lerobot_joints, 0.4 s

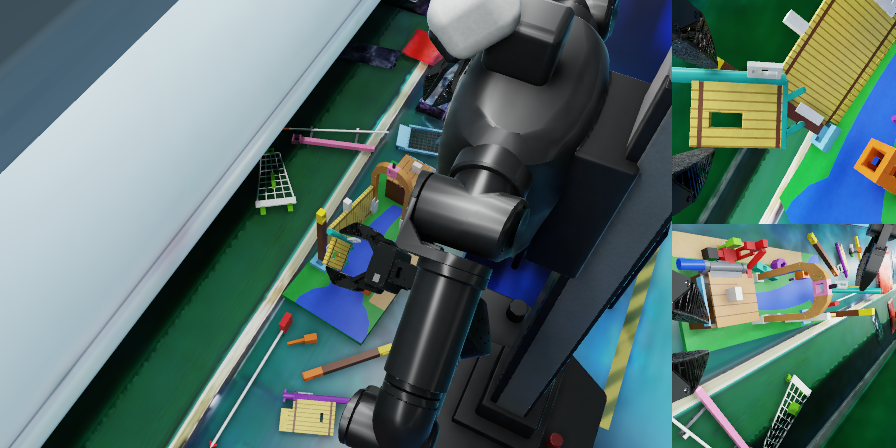R joints 6 -105 59 -104 -46 -46 27, 234 -317 189, 26 78 -57, 95 -31 0, 22. L joints 4 59 -82 -127 -142 43 -61, 250 124 163, 88 -17 -44, -6 88 -47, 68. Camera -68 731 1265, 26 -50 -83, -89 -46 0
{"right_j1.pos": 5.9, "right_j2.pos": -105.1, "right_j3.pos": 59.4, "right_j4.pos": -103.7, "right_j5.pos": -46.1, "right_j6.pos": -46.4, "right_j7.pos": 26.7, "right_grip.pos": 24, "left_j1.pos": 4.5, "left_j2.pos": 59.2, "left_j3.pos": -81.5, "left_j4.pos": -127.4, "left_j5.pos": -141.9, "left_j6.pos": 43.2, "left_j7.pos": -61.4, "left_grip.pos": 74}

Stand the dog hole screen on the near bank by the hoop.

{"right_j1.pos": 5.9, "right_j2.pos": -105.1, "right_j3.pos": 59.4, "right_j4.pos": -103.7, "right_j5.pos": -46.1, "right_j6.pos": -46.4, "right_j7.pos": 26.7, "right_grip.pos": 24, "left_j1.pos": 6.7, "left_j2.pos": 56.5, "left_j3.pos": -82.0, "left_j4.pos": -124.6, "left_j5.pos": -155.1, "left_j6.pos": 31.5, "left_j7.pos": -59.4, "left_grip.pos": 61}
